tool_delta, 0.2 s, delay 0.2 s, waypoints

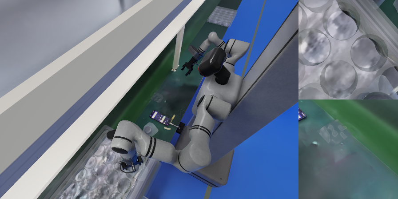R 296 876 929, -47 87 -18, -35 0 94, 63. L -75 741 166, 0 100 0, 94 0 33, 55. Camera 1006, 0 81 59, 100 0 0

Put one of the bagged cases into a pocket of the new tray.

R499500500500500500501 L446447502500500499460
